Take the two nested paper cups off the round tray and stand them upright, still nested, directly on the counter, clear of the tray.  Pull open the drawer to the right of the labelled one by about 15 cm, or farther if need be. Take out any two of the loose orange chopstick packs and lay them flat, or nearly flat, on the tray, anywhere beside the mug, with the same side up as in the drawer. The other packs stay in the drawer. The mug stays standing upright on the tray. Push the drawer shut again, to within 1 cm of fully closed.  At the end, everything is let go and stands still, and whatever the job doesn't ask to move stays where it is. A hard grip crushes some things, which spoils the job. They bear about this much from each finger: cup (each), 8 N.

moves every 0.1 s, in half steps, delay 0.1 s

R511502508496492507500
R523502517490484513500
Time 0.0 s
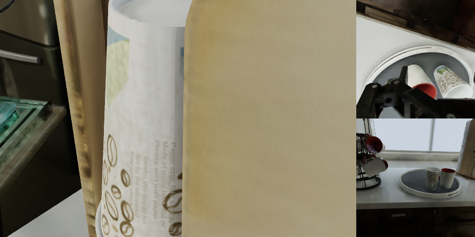C533 R486566420522596517533476591085e357480432

R541502526485472521500
R555502532480464528500
R565502533478458531500
R572504532478456534500
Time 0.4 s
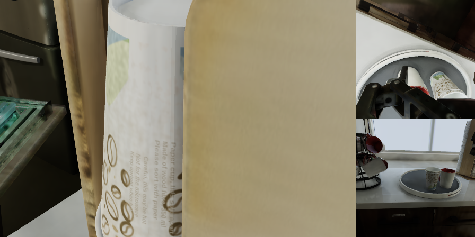C533 R490566424512598512524485596085e365478431

R575504532476456536500
R577502530476456536500
R577502530476456536500
R577500530476456536500
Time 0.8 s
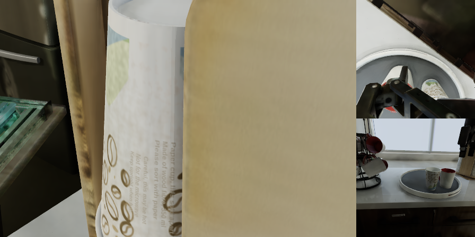C533 R498568430495600501505499600085e384476430

R577498530478456537500
R579498530479456536500
R581498532479456536500
R581498532478456534500
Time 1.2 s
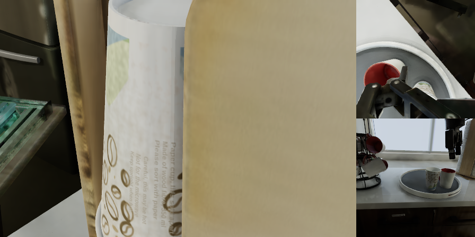C533 R506568435479597487483510598085e404478431

R581498532478456534500
R581496535478456534500
R581496535478458534500
R582496536478458534500
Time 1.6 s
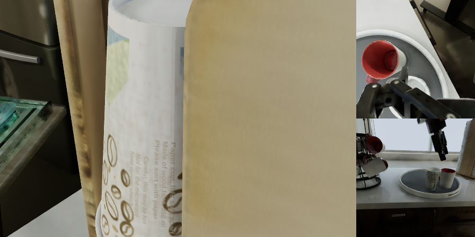C533 R515569440469590470459516590085e423486434

R582498536478458534500
R582498536478460534500
R581502537479460533500
R581506537479460533500
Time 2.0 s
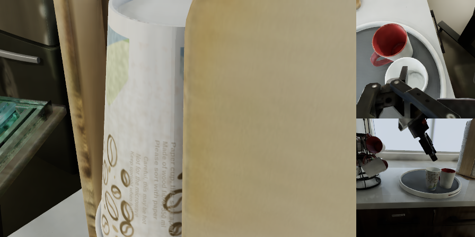C533 R524569445463579451438518576085e440499442

R574522530481462534500
R567536523479462533500
R555560512481464531500
R547576504481464531500
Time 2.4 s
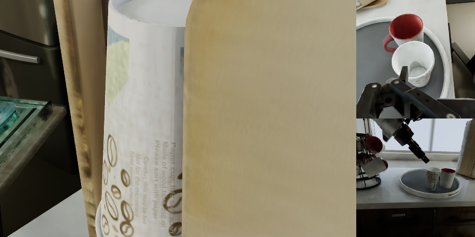C533 R533573450463566435420514559085e452518453

R533558498486474523500
R523552491486478520500
R518542487487480516500
R517538486489480514500
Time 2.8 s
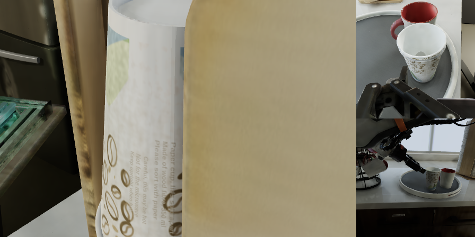C533 R537585450465556425412507546085e456532459

R518536487490480513500
R515526487492484509500
R514522489493484507500
R513516487493486507500
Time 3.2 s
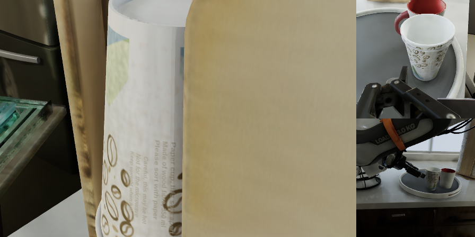C533 R538592449467551420408503540085e456536460

R511512489494486506500
R511510489494488506500
R511510489494488506500
R511510489493488504500
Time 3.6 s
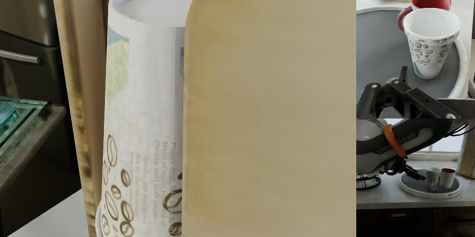C533 R538595449469549418407501536085e456537461

R513512490493488504500
R511508491494488503500
R511502491494490503500
R510496493496492501500
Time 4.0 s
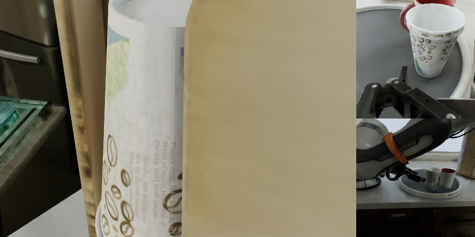C533 R539597448470547417406500533085e456537461

R510492493497494500500
R510492493497494500500
R510492493497494500500
R507492493
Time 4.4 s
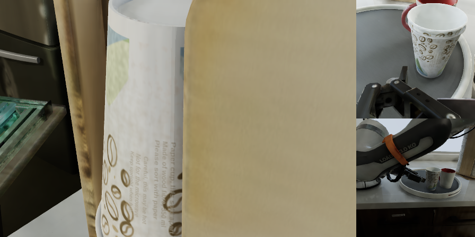C533 R539597448471546416405500532085e456537461

R504494496
R500494497
R499494499
R497494500
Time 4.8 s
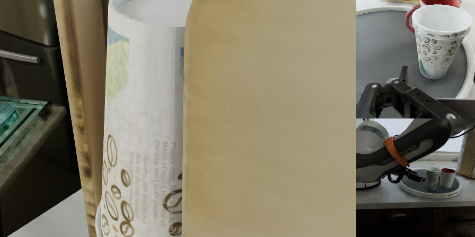C533 R540597447473545415405500531085e456537461

R497494500
hold
hold
hold
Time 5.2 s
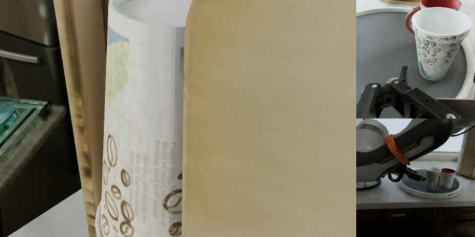C533 R540596447473545415405500530085e456536461

R500504500
R500504500
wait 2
R493516479
R483528458
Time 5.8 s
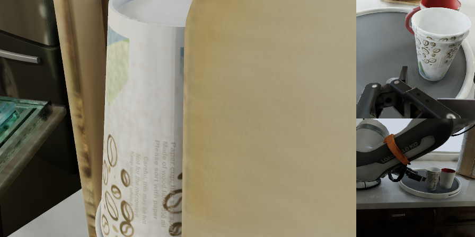C533 R540596447473545415405500530085e456535461

R471540435
R461544420
R463532438
R461528445
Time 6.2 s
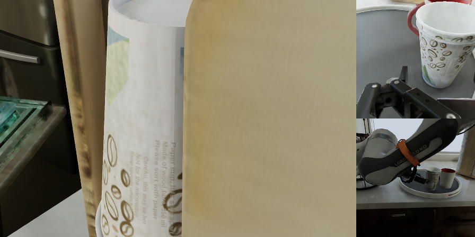C533 R538603438473544414404499529085e456530457

R463528452
R467524465
R471520472
R479514482
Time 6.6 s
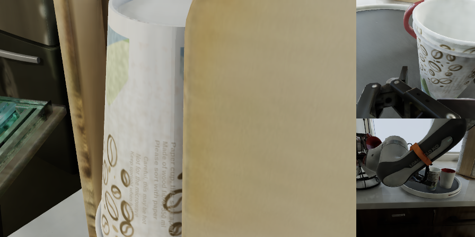C533 R535607430473544414404499529085e455524452

R486510489
R489488497503504494500
R490470502503504494500
R493470504503504494495
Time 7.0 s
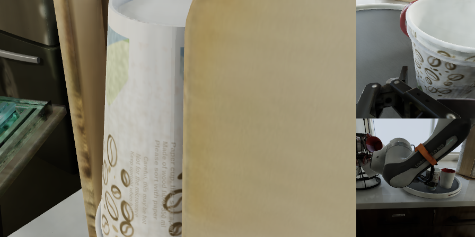C533 R533608428473544414404498529085e454522451

R493478504503504497495
R493490504
R493498504
R493500504
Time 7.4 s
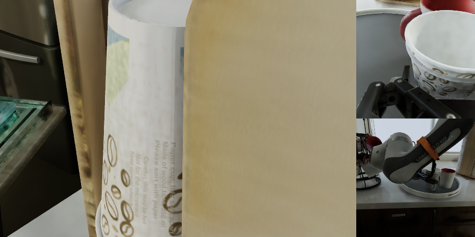C533 R533604428473545415404499529080e453519450

R494500506
R496498504
R497498503
hold
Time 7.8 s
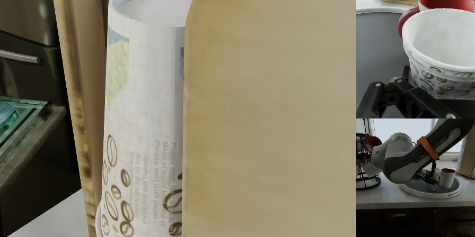C533 R532605428473545415405499530080e453519450

hold
R499486501
R496474501
R497452503
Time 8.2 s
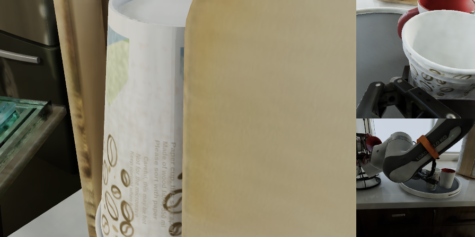C533 R532604428472546415405499531080e453519450

R500432503
R503412503
R504398504
R504422507
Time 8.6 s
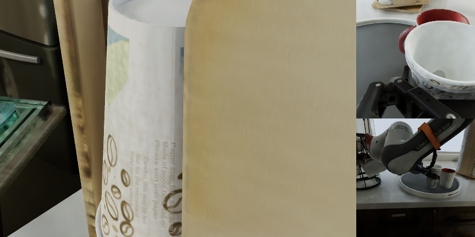C533 R532595428472546416405501532080e451515449

R504452507
R504480507501496504500
R503498506500496506500
R504502504500496506500
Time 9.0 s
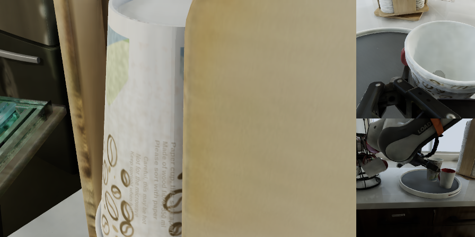C533 R532587428472547416405502532080e449512449

R504502504500496506500
R504502504
R503502503
R504502501
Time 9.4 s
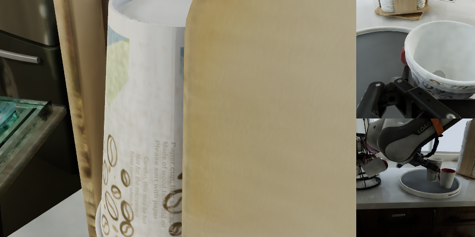C533 R532587428473547416405500531080e449512449

R504502499
R504500499
R504498499
R506498497
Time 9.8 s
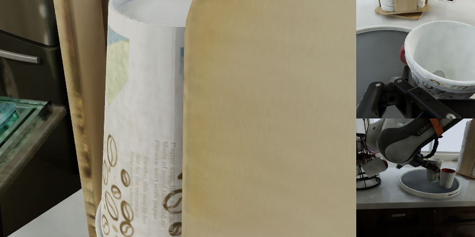C533 R532587429472546416405499531080e449512449

R507496499
R507498499
R504498499
hold
hold
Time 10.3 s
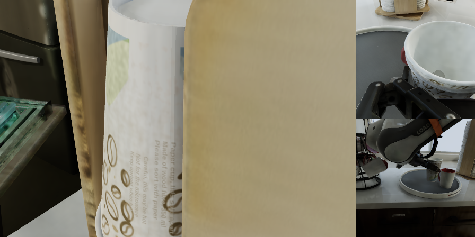C533 R532587428473546416405500531080e449512449

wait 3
R499466499
R497434497
R491394489500496500500
R483362480
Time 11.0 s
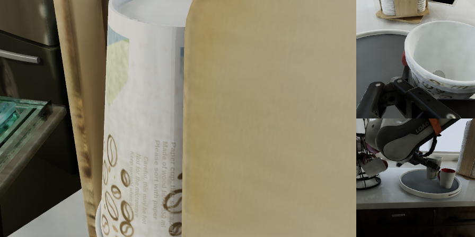C533 R533583428472545415405500531080e448511449

R466378458501490499500
R450406440503486497500
R436440423501482499500
R441472434503484500500
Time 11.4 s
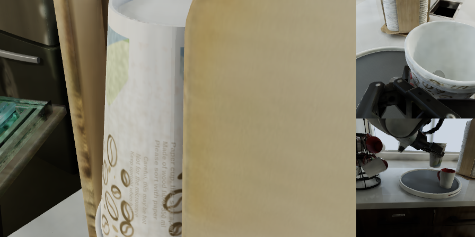C533 R531565424475545414404500528080e442503447

R437492427503482500500
R434504424503480500500
R428508416501476499500
R434506430503480497500
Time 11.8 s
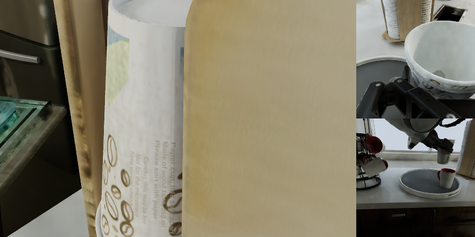C533 R526562414479544413403499523080e433494442

R429504427504478499500
R427504426506478497500
R423504419506476497500
R430506434506480497500
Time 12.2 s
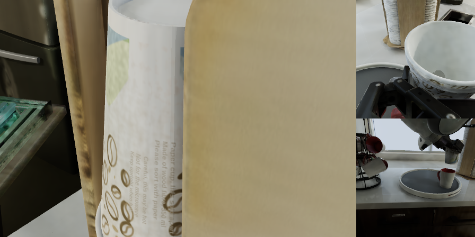C533 R519562404486544411401499515080e424486438

R427506431506478497500
R427506431506478497500
R423508424506476497500
R432508438506480497500
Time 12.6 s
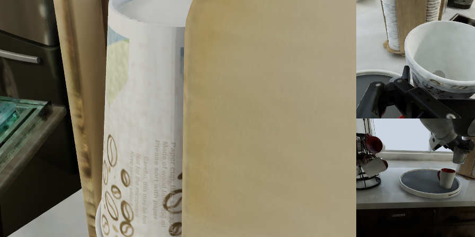C533 R513562393492543410400499508080e413481433

R429508438506478497500
R427508437506478497500
R423508430507476496500
R430508443507480496500
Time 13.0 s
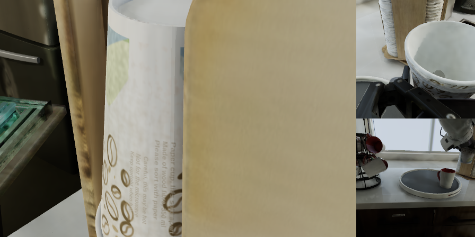C533 R506562383499543410400498500080e402478430

R427514443507480496500
R427518443507478496500
R424526437507478496500
R433524451508482497500
